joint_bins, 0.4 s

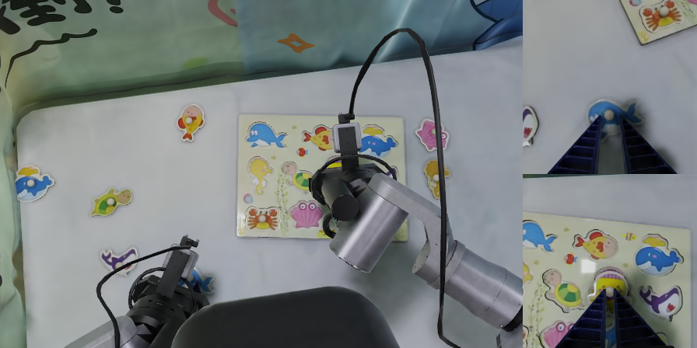R joints -20 -38 38 -113 -12 76 -36, 383 -192 35, 52 -2 -85, -4 -100 0, 11. L joints -7 44 -58 -129 -1 66 47, 237 94 18, 46 -26 -85, -50 -87 -1, 24. Camera 123 -13 1134, 24 -4 -97, -15 -99 0

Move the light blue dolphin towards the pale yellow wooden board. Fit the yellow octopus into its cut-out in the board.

128 128 128 128 128 128 128 0 128 129 129 127 129 126 128 65
